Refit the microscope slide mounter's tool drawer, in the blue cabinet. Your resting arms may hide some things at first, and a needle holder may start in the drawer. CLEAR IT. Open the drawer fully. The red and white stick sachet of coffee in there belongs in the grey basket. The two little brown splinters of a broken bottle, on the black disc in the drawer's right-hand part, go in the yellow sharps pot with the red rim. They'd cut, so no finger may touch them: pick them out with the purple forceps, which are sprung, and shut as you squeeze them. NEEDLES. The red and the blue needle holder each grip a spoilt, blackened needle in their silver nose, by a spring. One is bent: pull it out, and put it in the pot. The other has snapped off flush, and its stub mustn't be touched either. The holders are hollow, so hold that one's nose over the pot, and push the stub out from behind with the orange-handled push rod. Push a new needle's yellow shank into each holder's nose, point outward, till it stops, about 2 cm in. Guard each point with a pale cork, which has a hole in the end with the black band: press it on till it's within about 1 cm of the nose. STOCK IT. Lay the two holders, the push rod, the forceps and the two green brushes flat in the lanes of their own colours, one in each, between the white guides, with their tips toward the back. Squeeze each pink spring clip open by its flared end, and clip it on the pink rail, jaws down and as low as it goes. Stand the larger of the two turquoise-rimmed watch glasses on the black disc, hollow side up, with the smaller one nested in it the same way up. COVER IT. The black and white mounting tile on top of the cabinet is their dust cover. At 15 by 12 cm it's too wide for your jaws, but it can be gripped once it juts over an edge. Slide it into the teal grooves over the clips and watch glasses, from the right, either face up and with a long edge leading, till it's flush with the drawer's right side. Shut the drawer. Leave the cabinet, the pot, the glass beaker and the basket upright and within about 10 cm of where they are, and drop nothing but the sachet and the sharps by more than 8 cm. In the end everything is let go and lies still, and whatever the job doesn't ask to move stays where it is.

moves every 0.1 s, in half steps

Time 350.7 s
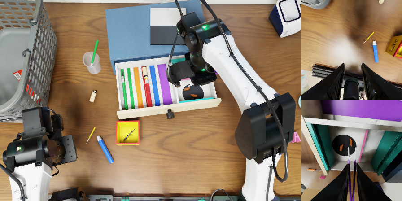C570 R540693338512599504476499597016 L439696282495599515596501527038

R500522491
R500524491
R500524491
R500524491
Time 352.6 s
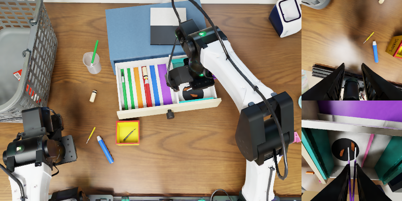C570 R539698337512599503476500597016 L439696282495599515596501527038

R495500503
R497500504
R498500505
R498500505
R497500506
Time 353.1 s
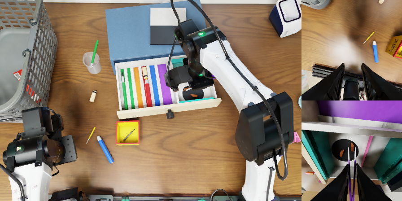C570 R539698337512599504476499597016 L439696282495599515596501527038

R498502505
R499506503
R500506500
R500506500
R500506500
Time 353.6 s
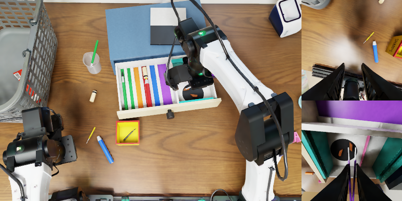C570 R538697338511599505476498597016 L439696282495599515596501527038

R500508500
R502508499
R501508497
R501504497
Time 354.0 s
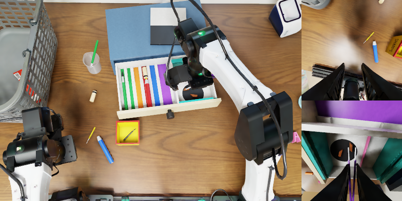C570 R538698338512599504476499597016 L439696282495599515596501527038

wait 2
R501508497
R502514495
R502514492
R503512489
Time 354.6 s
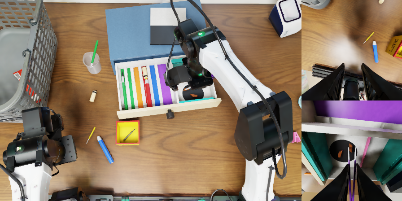C570 R538699338511599504476499597016 L439696282495599515596501527038

R502508492
R502506492
R502504495
hold
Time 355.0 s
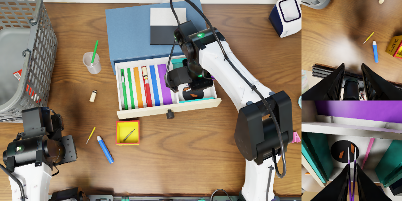C570 R539700337512599503476500597016 L439696282495599515596501527038

hold
hold
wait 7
R500500500
R500502500
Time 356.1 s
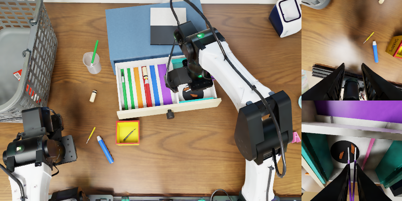C570 R539700337512599503476500597016 L439696282495599515596501527038

R500504500
R500506500
hold
hold
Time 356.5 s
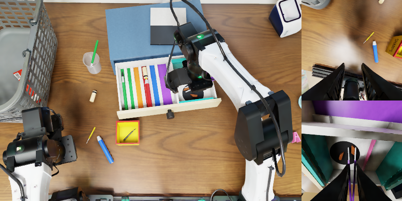C570 R539701337512599503476500597016 L439696282495599515596501527038

hold
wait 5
R500498500500500500494
R500498500500500500494
hold
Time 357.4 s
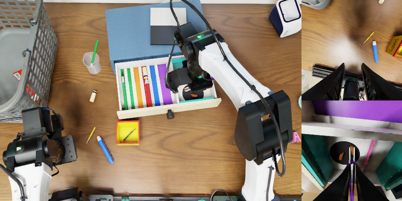C570 R539701337512599503476500597012 L439696282495599515596501527038

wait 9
R499492503
R501484502
R499458503
R498432505
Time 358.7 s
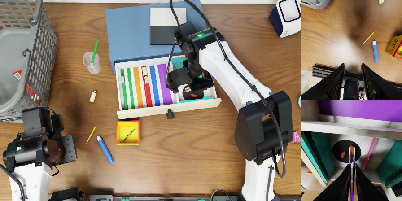C570 R539698336513599501476502597012 L439696282495599515596501527038

R486406496505498502500
R477392483505496502500
R456404447507492501500
R442418420511488503500
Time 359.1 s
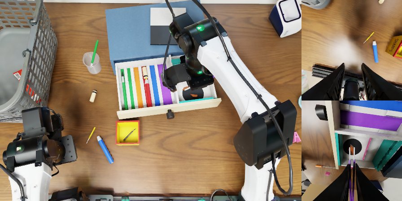C570 R534684330512599503472501596012 L439696282495599515596501527038

R440436394507488501500
R449452377503488496500
R433484393502488495500
R416506412502488495500
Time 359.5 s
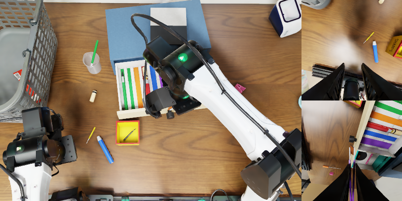C570 R520675311510599507461497592012 L439696282495599515596501527038

R401538446501490493500
R394560475500494491500
R389584494499496489500
R385594500501496490500
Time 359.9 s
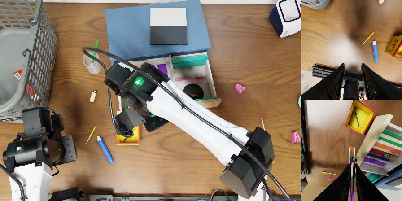C570 R502684304512599506454500589012 L439696282495599515596501527038

R401588496504496491500
R415582495505496493500
R447580500506498494500
R471580505504500495500
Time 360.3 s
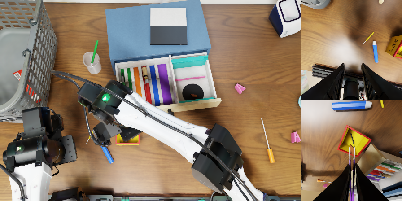C570 R487696302511599509450498587012 L439696282495599515596501527038

R497558506502502492500
R511544503500502488500
R509534504500502488500
R509530504501500490500
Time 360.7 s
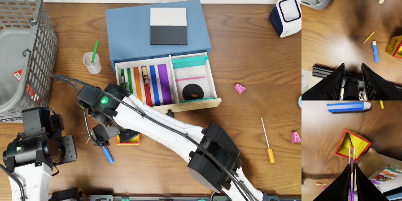C570 R486698302511599509451498587012 L439696282495599515596501527038

R509530504500500491500
R509528504500500491500
R508524502500500491500
R506516503
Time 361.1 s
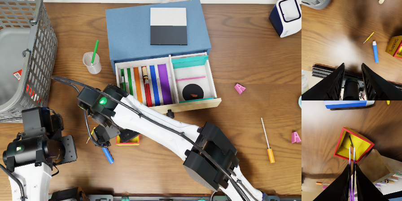C570 R487701302515598509451499587012 L439696282495599515596501527038

R504508503
hold
hold
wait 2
R499510498
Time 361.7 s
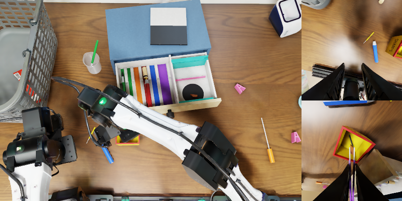C570 R487702302516598509451499587012 L439696282495599515596501527038

R497522499
R499528498
R499532498
R501530497
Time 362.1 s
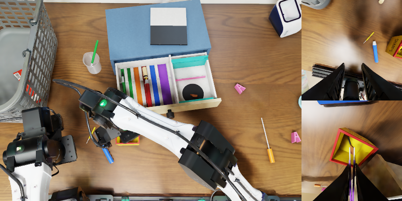C570 R487707303515598510451499587012 L439696282495599515596501527038

R499530498
R501520497
R501508497
hold
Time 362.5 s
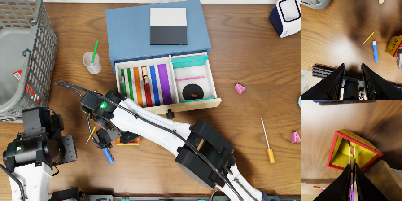C570 R487710303516598509451499587012 L439696282495599515596501527038

hold
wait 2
R501500497500500500505
R501500497500500500505
hold
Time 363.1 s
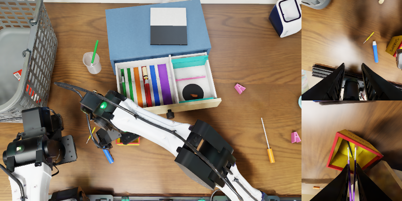C570 R487710302516598509451500587016 L439696282495599515596501527038

hold
hold
hold
hold
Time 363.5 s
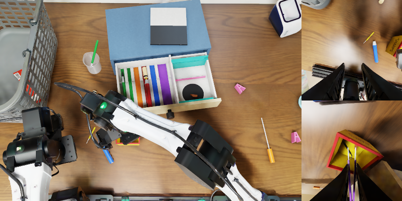C570 R487710302516598509451500587017 L439696282495599515596501527038

hold
hold
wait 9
R498478501500500500490
R498460501500500500490
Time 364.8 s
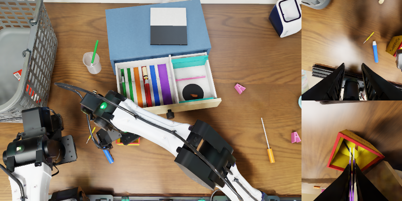C570 R488710302517598508451501587009 L439696282495599515596501527038

R493434504502500503495
R484416509504500507500
R493400516506502510500
R502392524508504514500
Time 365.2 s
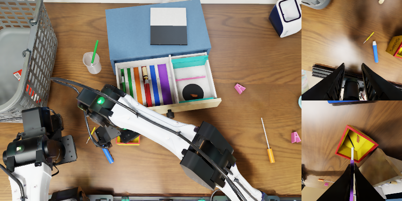C570 R489700301519598507451503587007 L439696282495599515596501527038

R527382535514508517500
R547370547519510521500
R571364552522514522500
R586370548521512518500
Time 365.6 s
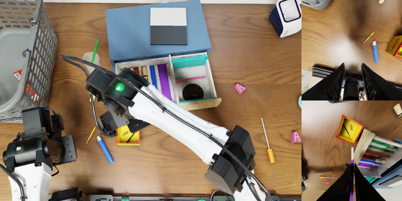C570 R495681306509599514458491590007 L439696282495599515596501527038

R599388538520512512500
R605404533517512506500
R618434542514518501500
R623456552511522496500
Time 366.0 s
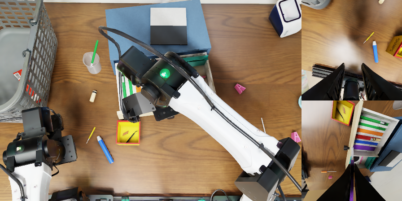C570 R512667312506597522469481593007 L439696282495599515596501527038

R620500566503524489500
R611534571497524483500
R600564568489522481500
R591582568487522480500
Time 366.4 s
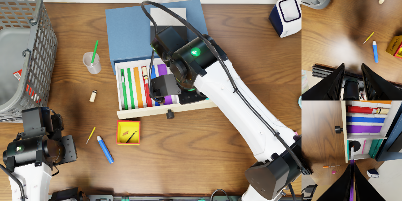C570 R530672322515597518483484597007 L439696282495599515596501527038

R586592559482520480500
R583590550483518482500
R561570535488510486500
R542554522492504491500
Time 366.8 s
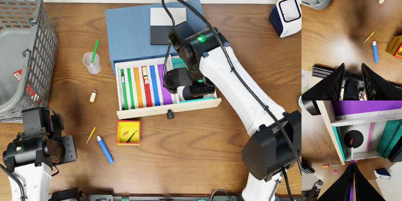C570 R540684329523597509493492599007 L439696282495599515596501527038

R523548512494500494500
R517548509495500496500
R516550507495500496500
R516550507494498494500
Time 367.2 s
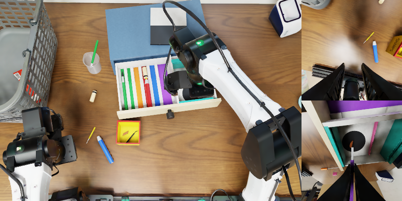C570 R541691329524597509494493600007 L439696282495599515596501527038

R516538507494498494500
R516524507495498496500
R514514508497500495509
R514512508498500497509
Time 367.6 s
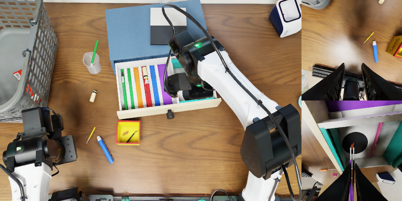C570 R541693329524597508493494600013 L439696282495599515596501527038

R514512508498500497506
R514510508
R511510508
R507508505
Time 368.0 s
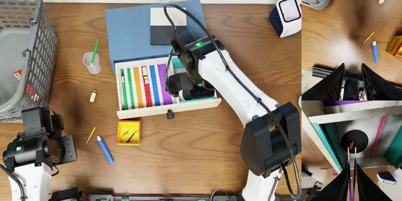C570 R543695329526596507494495600016 L439696282495599515596501527038

R502502503
hold
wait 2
R498498505
R499498507
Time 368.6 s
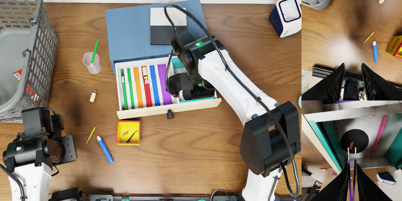C570 R543695330526596506493495600016 L439696282495599515596501527038

R499498507
R497496506
R497498506500500500500
R496502505
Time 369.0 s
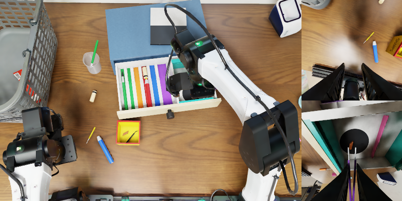C570 R543696330526596506493496600016 L439696282495599515596501527038

R497508504497500499500
R498510501
R498512501496500497500
R498510501
